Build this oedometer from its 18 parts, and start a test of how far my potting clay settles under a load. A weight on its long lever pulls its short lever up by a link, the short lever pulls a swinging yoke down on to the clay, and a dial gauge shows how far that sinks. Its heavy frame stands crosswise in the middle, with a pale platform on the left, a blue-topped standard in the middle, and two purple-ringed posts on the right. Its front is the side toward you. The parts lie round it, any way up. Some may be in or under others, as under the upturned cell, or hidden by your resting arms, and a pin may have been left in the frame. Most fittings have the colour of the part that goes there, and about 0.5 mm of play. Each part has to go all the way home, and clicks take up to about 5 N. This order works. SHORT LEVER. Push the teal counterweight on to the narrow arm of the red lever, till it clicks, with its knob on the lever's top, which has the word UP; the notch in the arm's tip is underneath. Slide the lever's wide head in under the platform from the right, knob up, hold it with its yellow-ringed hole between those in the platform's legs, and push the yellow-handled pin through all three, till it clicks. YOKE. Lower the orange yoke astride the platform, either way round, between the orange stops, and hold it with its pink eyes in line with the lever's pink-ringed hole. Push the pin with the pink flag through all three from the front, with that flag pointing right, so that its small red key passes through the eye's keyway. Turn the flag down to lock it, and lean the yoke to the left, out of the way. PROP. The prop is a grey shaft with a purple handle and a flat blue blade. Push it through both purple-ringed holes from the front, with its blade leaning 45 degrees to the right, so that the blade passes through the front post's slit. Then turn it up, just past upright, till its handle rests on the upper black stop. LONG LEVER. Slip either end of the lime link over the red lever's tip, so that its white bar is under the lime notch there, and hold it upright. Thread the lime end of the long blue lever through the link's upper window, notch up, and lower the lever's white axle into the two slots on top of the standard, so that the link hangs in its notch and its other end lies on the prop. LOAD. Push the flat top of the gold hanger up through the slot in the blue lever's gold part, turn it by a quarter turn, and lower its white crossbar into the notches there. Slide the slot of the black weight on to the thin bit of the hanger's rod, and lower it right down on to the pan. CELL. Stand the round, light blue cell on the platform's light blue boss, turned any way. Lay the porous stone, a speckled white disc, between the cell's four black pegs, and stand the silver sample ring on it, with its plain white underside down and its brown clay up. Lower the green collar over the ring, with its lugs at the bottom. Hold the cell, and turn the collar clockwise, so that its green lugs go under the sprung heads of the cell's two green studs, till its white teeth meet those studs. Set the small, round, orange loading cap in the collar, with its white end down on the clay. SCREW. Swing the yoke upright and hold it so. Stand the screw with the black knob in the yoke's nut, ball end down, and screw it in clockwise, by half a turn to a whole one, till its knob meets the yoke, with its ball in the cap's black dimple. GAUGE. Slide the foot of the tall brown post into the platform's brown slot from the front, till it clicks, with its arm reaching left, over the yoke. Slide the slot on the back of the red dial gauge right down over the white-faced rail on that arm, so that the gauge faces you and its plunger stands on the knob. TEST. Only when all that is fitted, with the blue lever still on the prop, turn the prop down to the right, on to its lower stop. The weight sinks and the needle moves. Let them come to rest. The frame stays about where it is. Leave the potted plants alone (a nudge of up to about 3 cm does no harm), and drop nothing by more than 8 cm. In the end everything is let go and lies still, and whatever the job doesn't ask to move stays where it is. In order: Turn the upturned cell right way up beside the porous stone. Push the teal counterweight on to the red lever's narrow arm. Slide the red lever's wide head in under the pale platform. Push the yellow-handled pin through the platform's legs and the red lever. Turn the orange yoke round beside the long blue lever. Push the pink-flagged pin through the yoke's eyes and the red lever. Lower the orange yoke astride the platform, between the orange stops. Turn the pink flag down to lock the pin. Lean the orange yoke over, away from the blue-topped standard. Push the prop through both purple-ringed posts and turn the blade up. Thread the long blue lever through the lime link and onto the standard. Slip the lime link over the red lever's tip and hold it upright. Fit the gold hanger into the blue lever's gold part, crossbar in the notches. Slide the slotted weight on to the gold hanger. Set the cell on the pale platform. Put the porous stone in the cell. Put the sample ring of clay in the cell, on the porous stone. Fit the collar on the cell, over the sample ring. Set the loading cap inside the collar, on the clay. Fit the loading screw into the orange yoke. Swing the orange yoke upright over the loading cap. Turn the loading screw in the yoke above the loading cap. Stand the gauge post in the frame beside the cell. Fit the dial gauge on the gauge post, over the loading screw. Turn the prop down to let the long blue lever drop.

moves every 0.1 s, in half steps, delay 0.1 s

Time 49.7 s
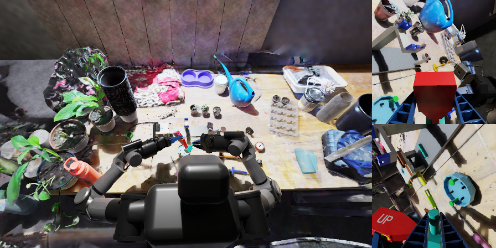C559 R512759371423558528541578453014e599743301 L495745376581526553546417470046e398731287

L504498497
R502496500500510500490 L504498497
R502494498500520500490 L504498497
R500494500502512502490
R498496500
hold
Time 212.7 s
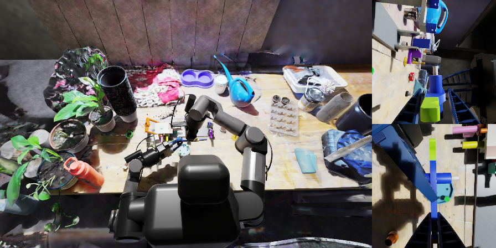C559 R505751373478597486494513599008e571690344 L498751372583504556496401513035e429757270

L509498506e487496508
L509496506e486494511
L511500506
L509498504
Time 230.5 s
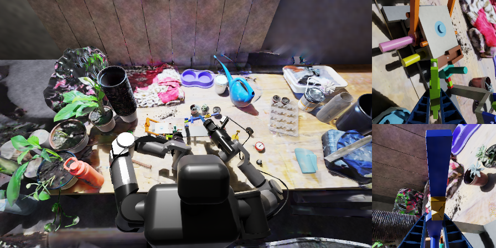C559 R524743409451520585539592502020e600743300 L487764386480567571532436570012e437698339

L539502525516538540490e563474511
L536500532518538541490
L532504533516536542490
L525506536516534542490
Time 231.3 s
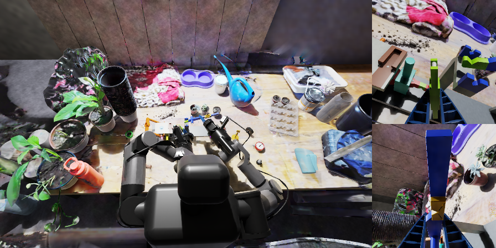C559 R524743409451520585539592502020e600743300 L499766400492537593591465522012e455695341

L493518540518526541490
L494510523511514524490
L499504506503504508490e496512499
L504498501e494510499
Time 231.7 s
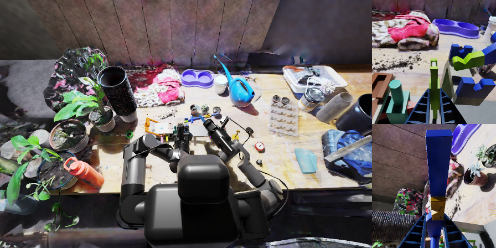C559 R524743409451520585539592502020e600743300 L498768407499527596599486504012e454700341

hold
hold
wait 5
L498500500500502498490
Le479512498
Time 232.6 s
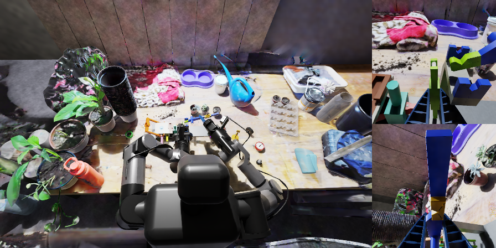C559 R524743409451520585539592502020e600743300 L498768407500526597599486504012e453701341

Le483514497
L502504498
hold
hold
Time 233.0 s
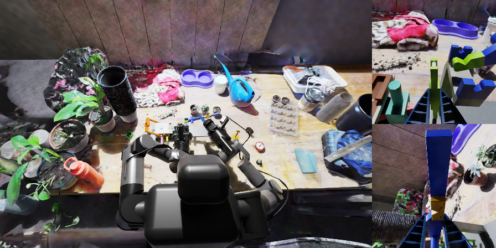C559 R524743409451520585539592502020e600743300 L498768407500526596599485504012e451702341

hold
hold
L496500499499500504490
L492500499499500508490
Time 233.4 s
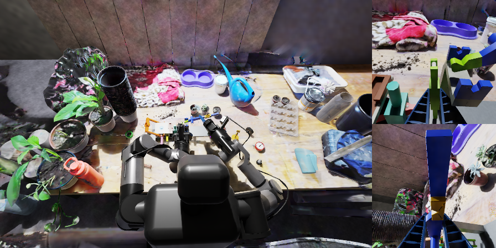C559 R524743409451520585539592502020e600743300 L498768407500526596599486504012e450703341

L490498500499500508490e479518496
L490496500501500508490e470526493
L486502499499498506490
L486502499498498511490
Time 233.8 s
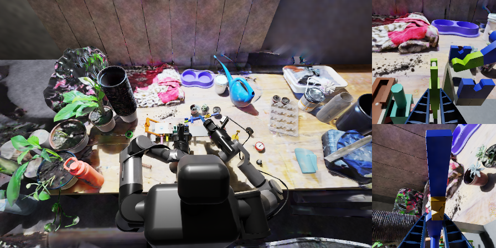C559 R524743409451520585539592502020e600743300 L497768406499527596600492503012e447705340

L486496501500498510490e480518493
L490492502502500510490e476524492
L490494500
L496488501
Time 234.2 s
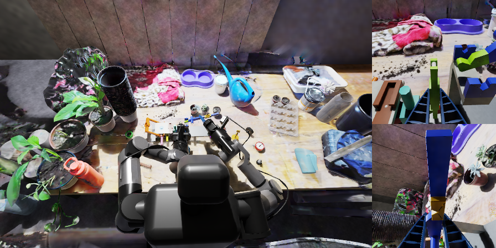C559 R524743409451520585539592502020e600743300 L495767406497527596600499503012e444707339

L498492500
L498494500e491510496
Le491512496
hold
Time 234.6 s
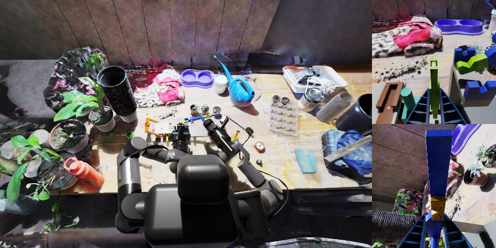C559 R524743409451520585539592502020e600743300 L494766406497527596600500503012e443708339

hold
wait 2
R494502501
R490504500
R488506500
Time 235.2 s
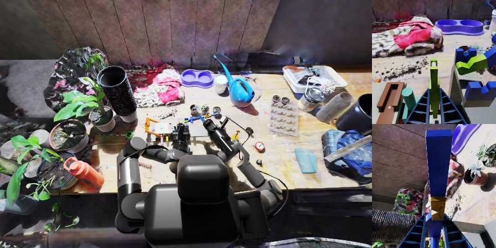C559 R523744409451520585539592502020e600743300 L494766406497527596600499503012e442708339

R488506500
R488506500498500500490
R490504500
R494500501
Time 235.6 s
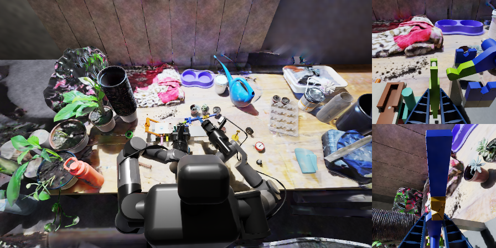C559 R521745408451520585539592501020e598744300 L494766406497527596600499503012e442708339

hold
hold
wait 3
R496500501
R494500499
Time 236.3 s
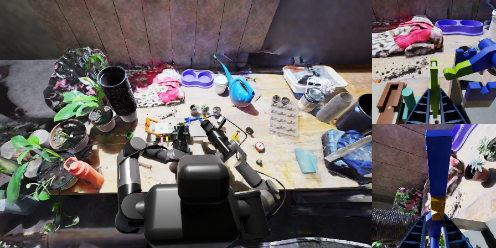C559 R520745409451520585539592501020e597745300 L494766406497527596600499503012e442709338

R494500499
Le497510496
Le497510496
hold
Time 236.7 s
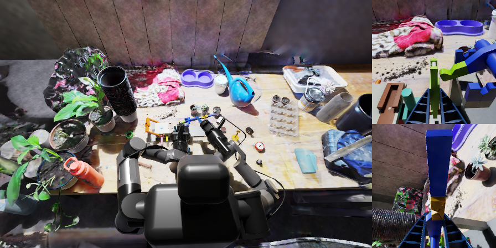C559 R519745409451520585539592501020e596745301 L494766406497526596600500503012e442709338

hold
hold
R498498500
R496498501 L500502500
R494500499
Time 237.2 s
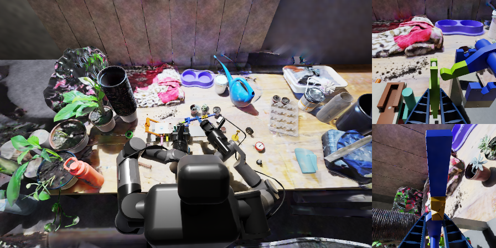C559 R519745409451520585539592501020e596745301 L494766406497527596600499504012e442709338

R494500499
R494500499 Le491518494
R492500499 Le488520492
R490500500
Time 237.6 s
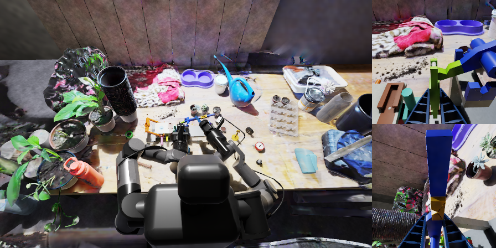C559 R518745409451520585539592501020e595746301 L494766406497526596600500503012e441711338

R488500500
R492500501
hold
hold
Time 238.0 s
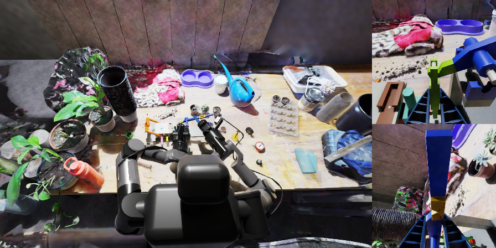C559 R516745409450520585539592501020e594746301 L494766406497527596600499503012e440712337

R500506500499500506490
R502510500500500512490
R504516499499500514490
R506516499497500515490
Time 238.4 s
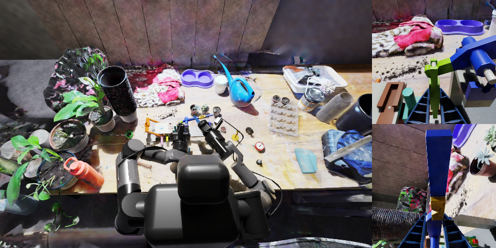C559 R516746409449517584534594502020e593747300 L494766406497527596600499504012e440712337

R506516499499500514490 Le495512495
R504516499498502513490 Le495512495
R504518499496502513490
R504512499499500514490
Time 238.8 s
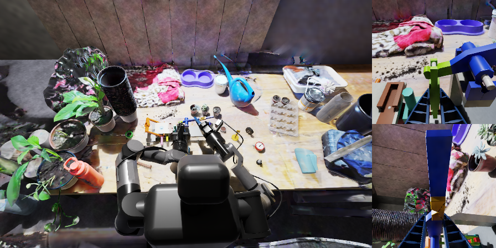C559 R516748409448512584524597501020e592749297 L494766406497527596600499503012e439713337

R504516501499500514490
R504516499499500514490
R504516499497500517490
R502516500497500517490
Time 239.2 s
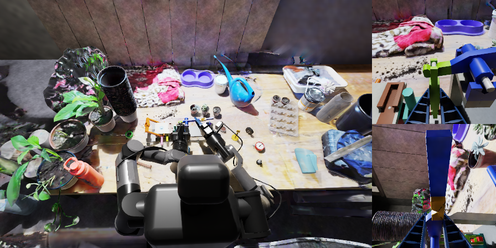C559 R517750409446507584514599501020e591750295 L494766406497527596600499504012e439713337

R502516500499500516490
R502516500497500517490
R500500500500500500490
R500500500500500500490 L500500500
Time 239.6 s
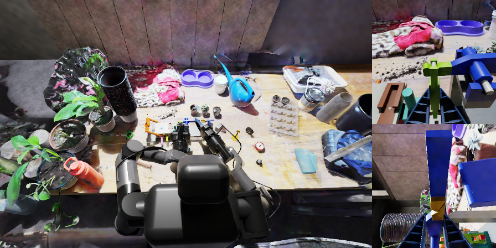C559 R517752409446502584504600500020e590751293 L494766406497526596600499504012e439713337

hold
hold
hold
hold
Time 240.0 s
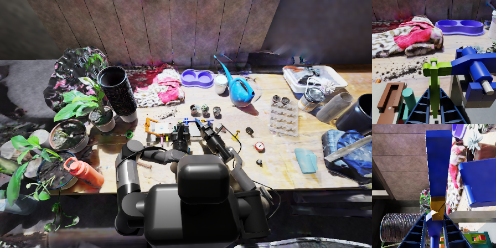C559 R517752409446502584503600500020e590751294 L494766406497526596600499504012e439713337

R500496500501500494490
R500490500500500488490
R500486500501500484490
R500484498503500481490
R500488500502500489490
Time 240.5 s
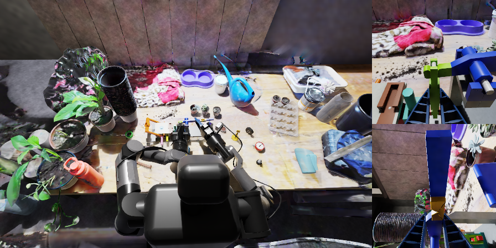C559 R517751409446507584512599500020e591750294 L494766406497527596600499503012e439713337

R500488500501500492490
R500490500501502486490
R500484500503500483490
R498484500501500484490
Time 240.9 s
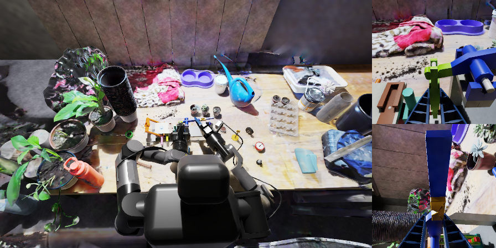C559 R516749409448511585522598500020e592750296 L494766406497527596600499503012e439713337

R500484500501500484490
R498484498503500483490
R498484498503500481490
R498484498501500484490
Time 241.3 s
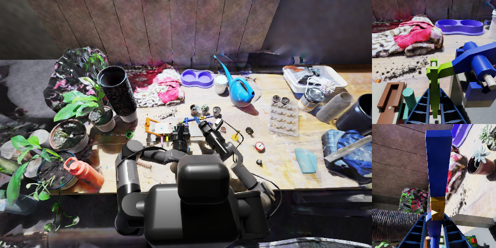C559 R516747408450517585533594500020e592748299 L494766406497527596600499503012e439713336

R498488500502500491490
R500494500 Le497508496
R502504500501500504490 Le497510496
R502508500499500508490
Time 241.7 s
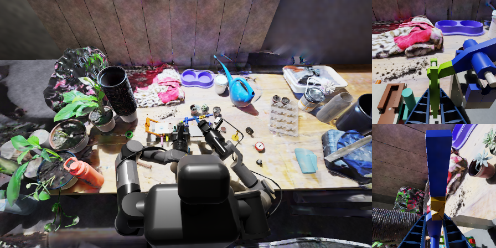C559 R516745408451519585538593502020e593747300 L494765407497526596600499504012e439714336

R504516501498500511490
R504514499498500513490
R506516499498502513490
R504514499498502513490
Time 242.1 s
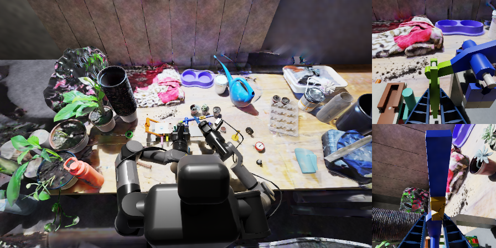C559 R516746408449515585531595502020e592748298 L494766406497527596600499504012e439714336

R504514499498500513490
R504514501498500513490
R506516501498502511490
R504514499498500511490
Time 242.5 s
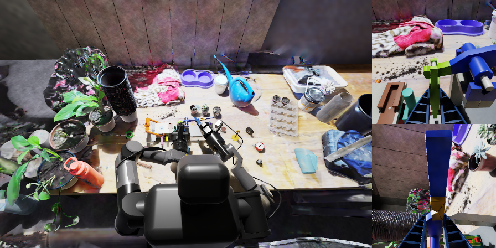C559 R516749409448511585522598501020e591750296 L494766406497527596600499504012e439714336

R504514499498500513490
R504516499498500513490
R504516499497500515490
R502514500499502516490
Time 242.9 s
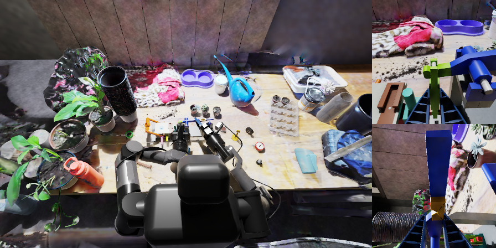C559 R517751409447506585513599501020e590751294 L494766406497527596600499503012e439714336

R502516500499502516490
R502516500497500515490
R502512498498500509490
R502508498
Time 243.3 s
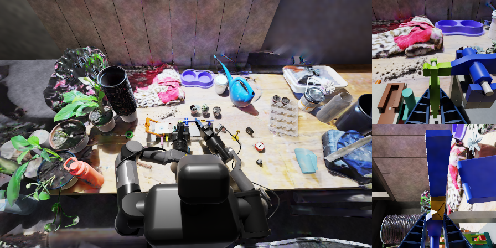C559 R517752409447501585502600500020e588752292 L494765407497526596600499504012e439714336

R500506498
R500504500
hold
hold
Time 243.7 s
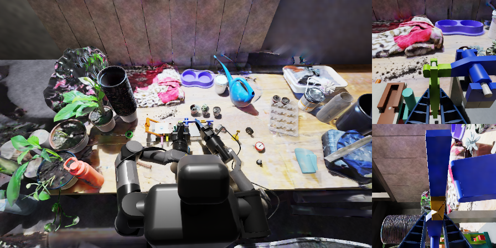C559 R517753409447501585501600500020e588752292 L494766406497527596600499504012e439714336

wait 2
R500500500500500500514
R500500500500500500511
R500500500500500500508
hold
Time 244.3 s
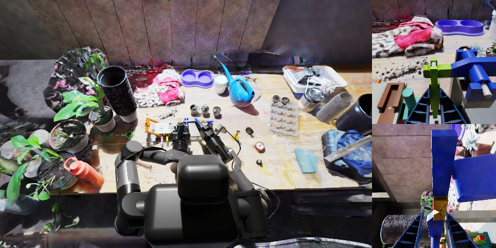C559 R517753409447501585501600500030e588752292 L494766406497527596600499504012e439714336

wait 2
R506500491 L500502500
R512500479 L500504500
R527500460 L500504500500500500514
R538500444 L500502500500500500509
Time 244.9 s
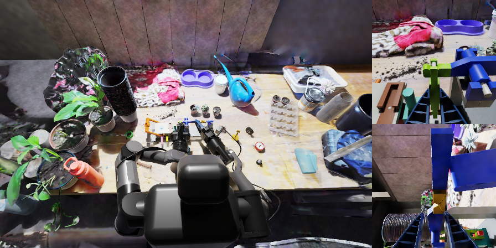C559 R518753405447501585501600500030e590752289 L494766406497527596600499503013e439714336

R528504462 L500500490500500500506
R512504488 L499498482
R507502462486484488500 L502494465
R511504427472466479500 L500490455
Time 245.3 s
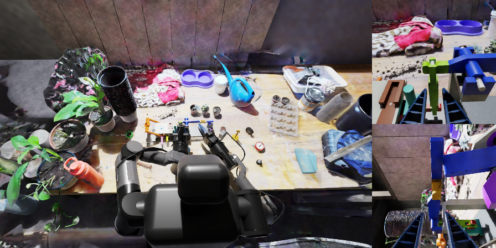C559 R522754398445504584502600497030e597748284 L494765404497526596600499504021e437714336

R537510434469464465500 L455484455
R557520455472468458500 L410476462496504501500e397480470
R574522482475476452500 L384474465e374472456
R577526498479482451500 L389474462496502501500
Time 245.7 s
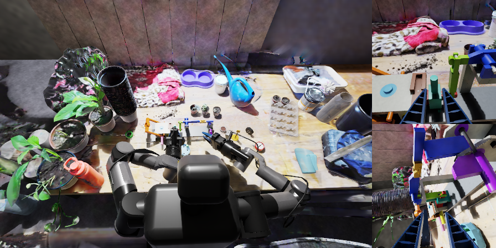C559 R530758386432536564527593476030e622718294 L483760395498527596600500502021e426712332

R555508510492490467500 L437486477
R557506514493496465491 L435484477498502500500
R568520506487498452491 L413476467496506499500e405454428
R579516512489502443495 L385474462e394440402
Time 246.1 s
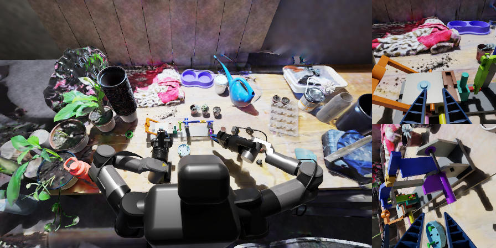C559 R543764385443562554555578468024e625693304 L467756390501529596600500499021e409703323

R575514511492506445500e488476525 L387472460496502503500
R569514510496512446500 L389472460496504503500
R563516509498514447500 L387472462
R558516506501516449500 L387474462496502503500
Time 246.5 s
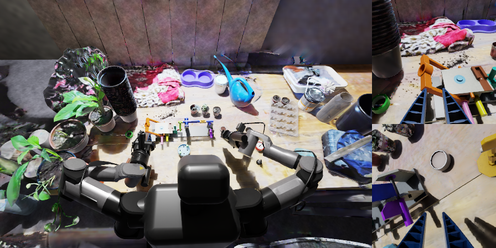C559 R561769387478583552578546459022e622689310 L444749382504530595600501495021e391688301

R560518505503520449500 L389474460494504503500
R554518504505522450500 L430484474
R552518507507524452500 L470496493
R544514518510526453500
